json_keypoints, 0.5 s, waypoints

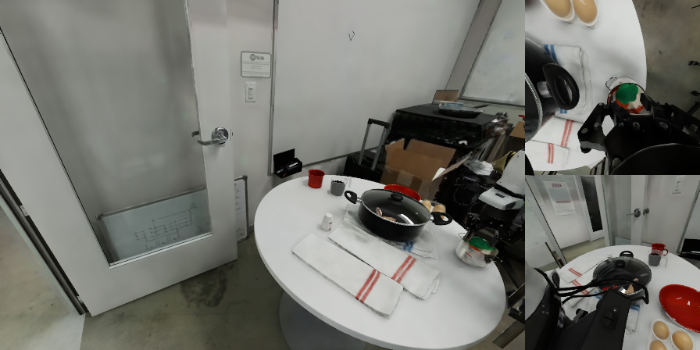R 328 -219 74, 0 0 -100, -91 -42 0, 55. Camera 344 731 605, 71 -53 -47, -59 -81 3
{"arm": {"points": [328.4, -218.9, 194.5, 361.9, -203.5, 74.3, 294.2, -234.6, 74.6]}}

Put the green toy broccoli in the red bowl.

{"arm": {"points": [331.6, -219.7, 187.4, 365.0, -205.3, 67.2, 296.8, -234.9, 67.6]}}
